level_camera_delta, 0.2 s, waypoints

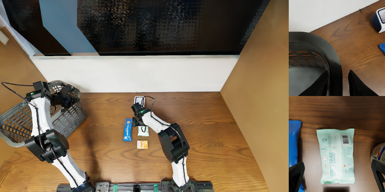R -7 833 436, 0 95 32, 100 -1 3, 97. L -442 631 498, 37 71 60, 85 -1 -52, 29. Camera 916, 0 77 64, 100 0 0

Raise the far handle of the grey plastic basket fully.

R500500500500500500501 L499499500500500500495
